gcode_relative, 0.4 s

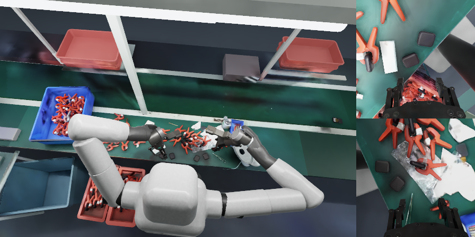R 319 -227 126, 11 29 -95, 94 -35 0, 58. L 238 90 104, -9 -7 -99, -77 -63 12, 57. Camera 28 -7 1130, 40 2 -92, 9 -100 2

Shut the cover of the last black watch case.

M2
